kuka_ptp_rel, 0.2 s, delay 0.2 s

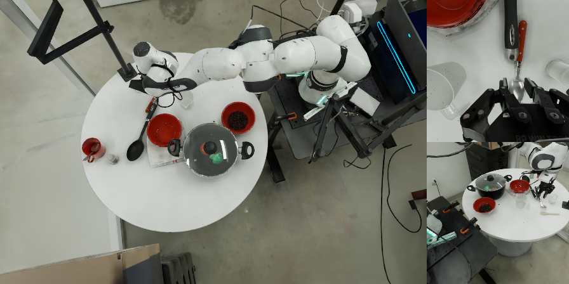R joints 5 69 -37 -72 45 126 90, 685 -260 67, 1 2 -100, 75 -66 -1, 38. Camera 626 450 1430, -8 -26 -96, -95 31 0

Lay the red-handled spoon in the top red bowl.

PTP_REL {A1 -0.16, A2 0.22, A3 0.00, A4 0.40, A5 0.02, A6 -0.15, A7 0.16}
